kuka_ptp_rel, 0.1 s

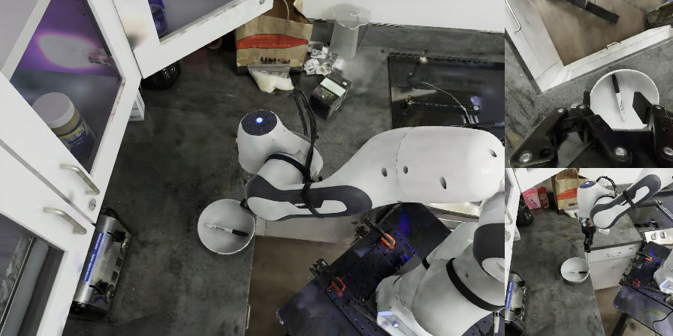R joints 11 -4 8 -140 5 133 -7, 431 160 205, -8 3 -100, -36 93 6, 57. Camera 151 417 1152, 35 -29 -89, -64 -77 0

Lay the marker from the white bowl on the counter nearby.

PTP_REL {A1 1.12, A2 3.53, A3 0.69, A4 1.58, A5 -2.20, A6 2.77, A7 0.22}
GRIP(47.2)
